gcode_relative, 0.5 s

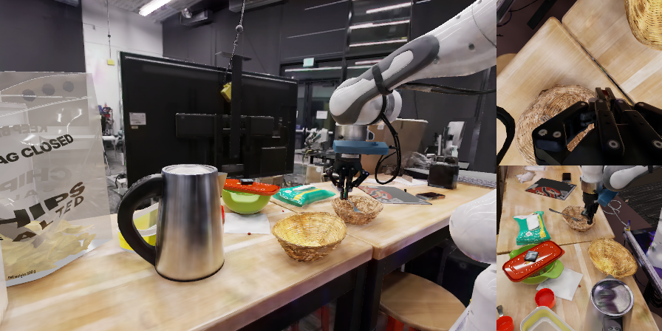R 391 -83 109, 0 -1 -100, 73 68 -1, 8. Camera -21 618 323, 78 -60 -17, -61 -79 4

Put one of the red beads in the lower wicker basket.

G91 G1 X-10.1 Y56.9 Z0.4 A0.2 B0.2 C0.5 S0.2
